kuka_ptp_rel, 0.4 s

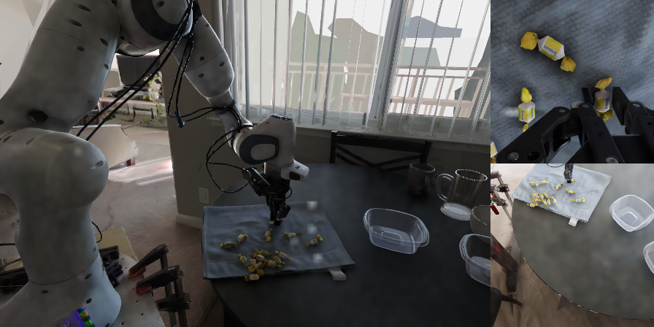R joints 32 36 -23 -121 31 151 0, 564 71 27, 0 1 -100, 24 97 1, 27. Camera 55 -508 557, 51 76 -40, 83 -55 0

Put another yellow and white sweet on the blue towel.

PTP_REL {A1 0.60, A2 -1.07, A3 -0.77, A4 -0.44, A5 -0.52, A6 -0.68, A7 0.35}
GRIP(26.7)
